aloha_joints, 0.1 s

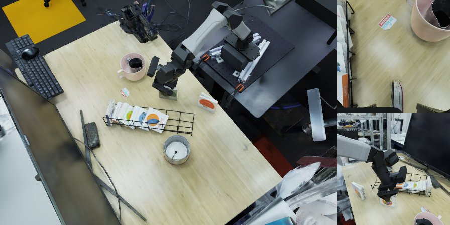R joints -3 127 100 -46 24 50, 469 -58 89, 26 -41 -87, -83 -56 1, 69. Camera 942 470 1245, -30 -33 -89, -74 67 0
[-0.044, 2.211, 1.747, -0.794, 0.411, 0.868, 0.93]

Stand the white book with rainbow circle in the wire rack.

[-0.057, 2.215, 1.704, -0.740, 0.375, 0.837, 0.92]
